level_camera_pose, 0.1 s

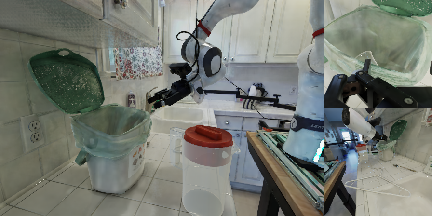R -44 122 601, -86 40 -31, -34 -1 94, 89. Camera 370, 0 22 97, 100 -1 0
R489531400414540469466499594089

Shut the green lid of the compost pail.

R480528404414531460459503591089
